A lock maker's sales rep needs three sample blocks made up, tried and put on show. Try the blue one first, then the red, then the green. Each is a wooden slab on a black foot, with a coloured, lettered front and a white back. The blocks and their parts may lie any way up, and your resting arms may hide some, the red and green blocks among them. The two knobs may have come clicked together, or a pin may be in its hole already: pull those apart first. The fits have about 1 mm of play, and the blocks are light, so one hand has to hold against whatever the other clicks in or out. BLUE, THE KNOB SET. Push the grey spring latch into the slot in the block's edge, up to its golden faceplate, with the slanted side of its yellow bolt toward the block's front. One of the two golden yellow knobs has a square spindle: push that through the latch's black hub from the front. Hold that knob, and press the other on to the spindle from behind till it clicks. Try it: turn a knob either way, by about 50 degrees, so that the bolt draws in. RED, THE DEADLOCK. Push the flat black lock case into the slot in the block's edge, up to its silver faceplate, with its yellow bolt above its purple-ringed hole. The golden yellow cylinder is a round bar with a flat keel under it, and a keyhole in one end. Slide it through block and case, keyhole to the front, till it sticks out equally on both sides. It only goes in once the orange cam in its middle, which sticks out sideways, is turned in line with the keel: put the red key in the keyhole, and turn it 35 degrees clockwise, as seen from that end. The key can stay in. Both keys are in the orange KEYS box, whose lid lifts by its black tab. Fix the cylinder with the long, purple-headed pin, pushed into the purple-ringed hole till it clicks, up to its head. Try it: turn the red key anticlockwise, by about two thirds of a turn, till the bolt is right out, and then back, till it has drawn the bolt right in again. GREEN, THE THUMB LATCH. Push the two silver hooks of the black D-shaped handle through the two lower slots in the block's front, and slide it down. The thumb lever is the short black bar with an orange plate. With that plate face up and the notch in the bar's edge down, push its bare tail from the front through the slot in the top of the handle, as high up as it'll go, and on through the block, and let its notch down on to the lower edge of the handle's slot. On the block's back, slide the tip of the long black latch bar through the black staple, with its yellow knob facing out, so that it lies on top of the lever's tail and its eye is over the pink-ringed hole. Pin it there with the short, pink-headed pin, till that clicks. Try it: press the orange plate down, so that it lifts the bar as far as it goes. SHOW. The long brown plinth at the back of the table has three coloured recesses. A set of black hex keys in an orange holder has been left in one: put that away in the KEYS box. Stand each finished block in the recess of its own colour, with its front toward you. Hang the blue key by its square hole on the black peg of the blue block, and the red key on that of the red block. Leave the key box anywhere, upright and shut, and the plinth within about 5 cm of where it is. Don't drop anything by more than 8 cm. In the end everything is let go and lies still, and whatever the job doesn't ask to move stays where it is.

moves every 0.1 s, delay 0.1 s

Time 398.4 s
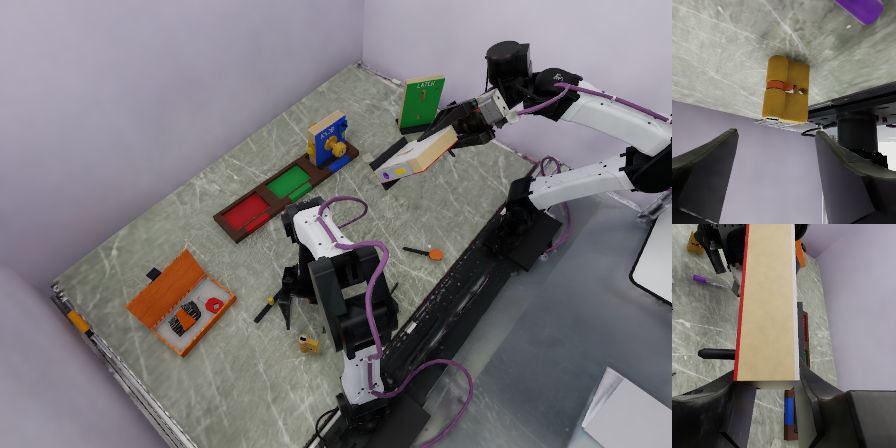C557 R544653391420522445445437554030 L485715324490592461599509494068

L499488507509481501500
L498487507509481501500
L498486508510480502500
L497486508510479502500
L497485509511478502500
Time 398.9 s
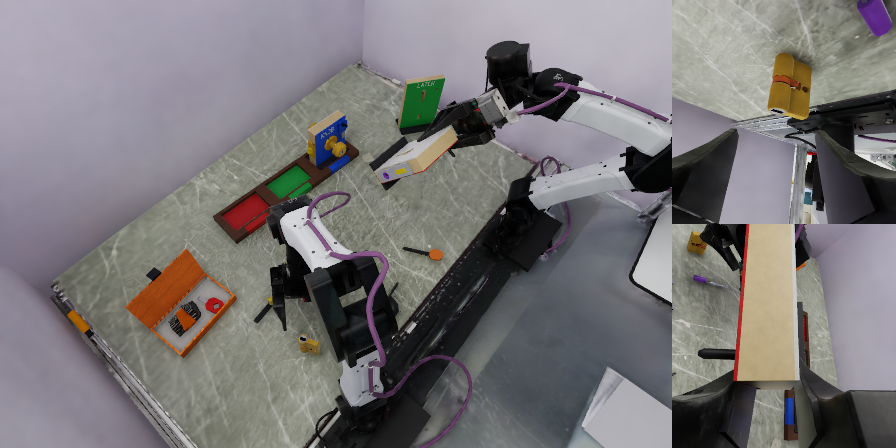C557 R544653391420522445445437554030 L483712325493594468598512516068

L496484509512476502500
L494483510513475502500
L494482510513474503500
L493481510513473503500
L493481511513473502500
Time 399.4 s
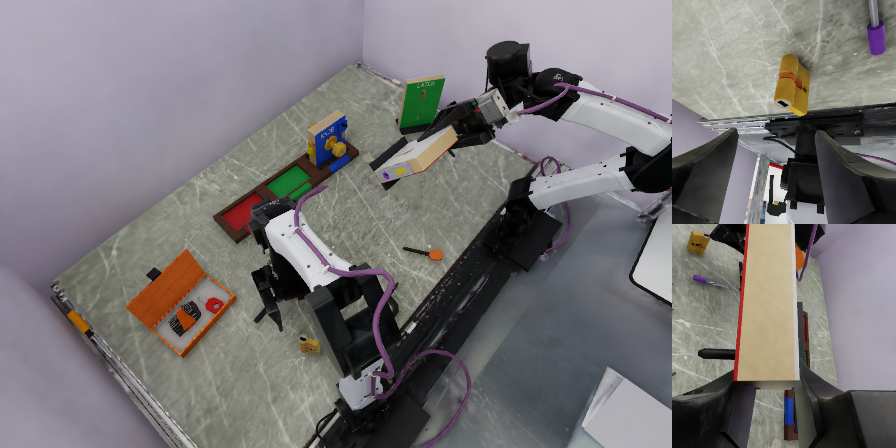C557 R544653391420522445445437554030 L480707325496597478589514544068

L494483509512473502500
L496485507512473501500
L501490504510472501500
L503493502509472500500
L506498500507471499500
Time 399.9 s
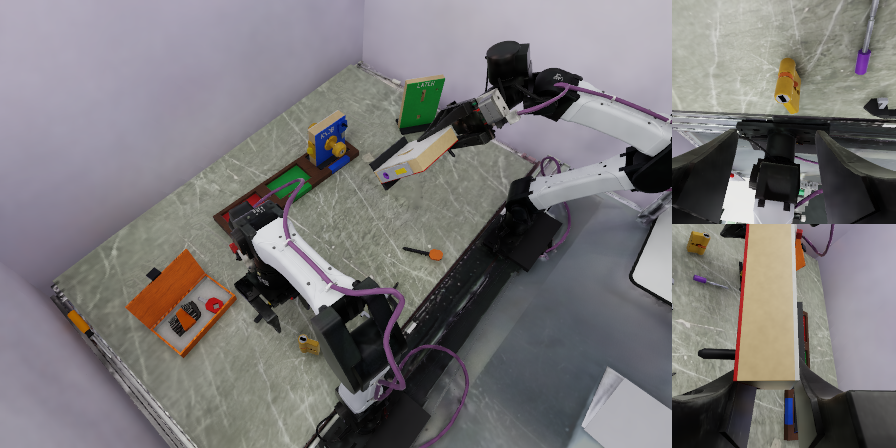C557 R544653391420522445445437554030 L478703325497599488569511571068

L508503497506471498500
L509506497505470497500
L508506499506470498500
L506505501507470499500
L505505502507470499500
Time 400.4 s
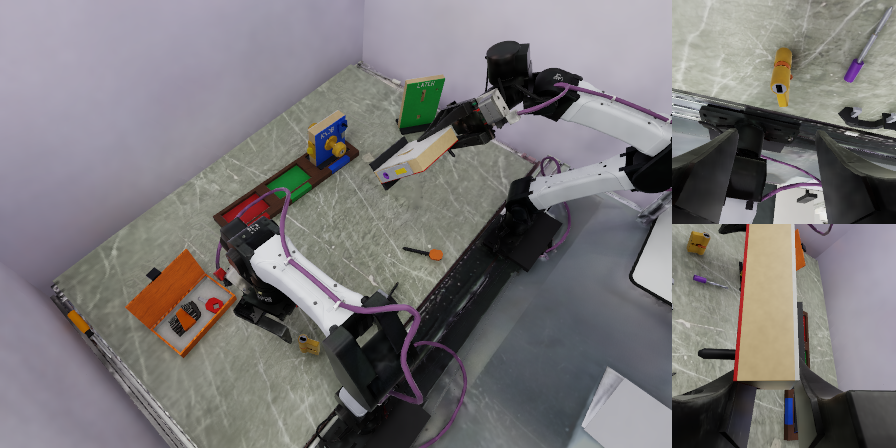C557 R544653391420522445445437554030 L481703320501600491541508591068

L504505503507470499500
L504506503506470498500
L504507504506470498500
L503506504506470498500
L502506504506471498500
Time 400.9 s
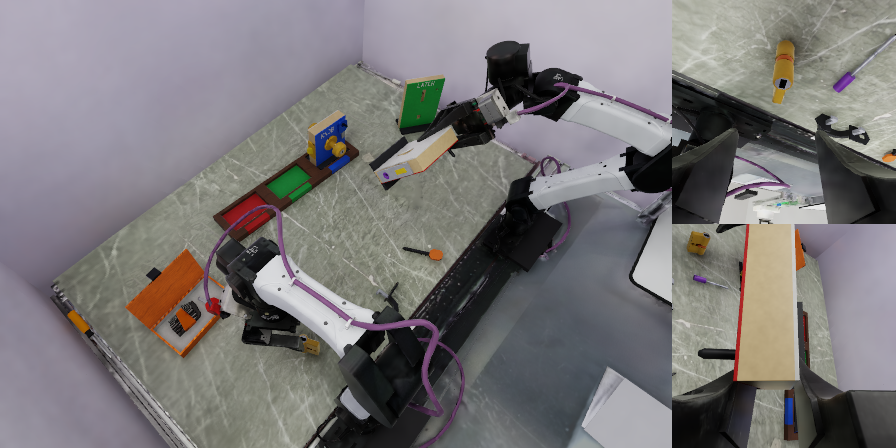C557 R544653391420522445445437554030 L484705317504600494508505600068

L501506504506471499500
L501506505506471498500
L501506505506470498500
L500506505506470498500
L500506505506470498500
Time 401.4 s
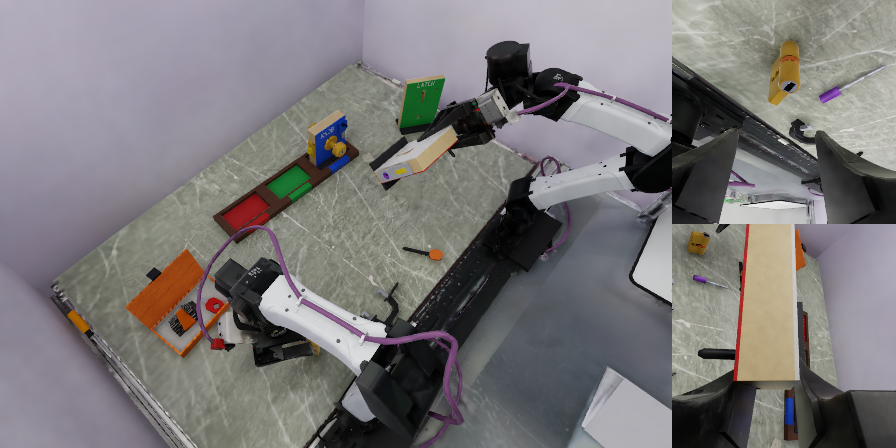C557 R544653391420522445445437554030 L485707315506600499474502596068

L500506505506471498500
L499506506506472498500
L498506506505473497500
L497506506505474497500
L497506505505475497500
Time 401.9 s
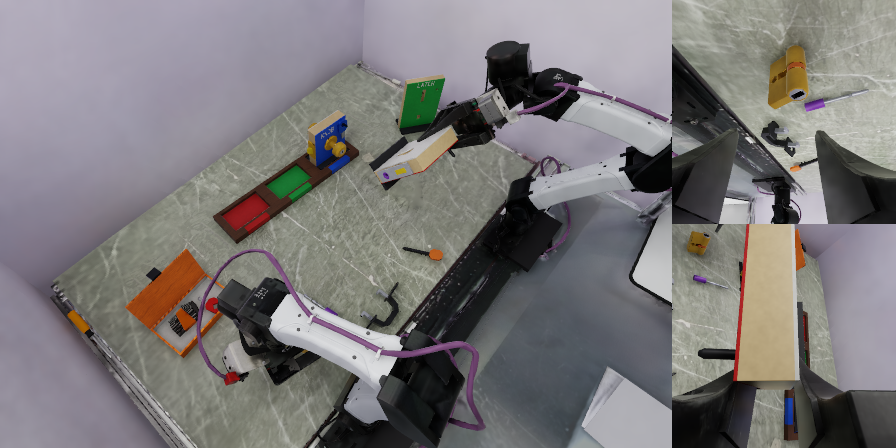C557 R544653391420522445445437554030 L487709313506600504444500583068

L498505505505476497500
L497504505505477498500
L497504505505478498500
L497505505505479497500
L497505505505480497500
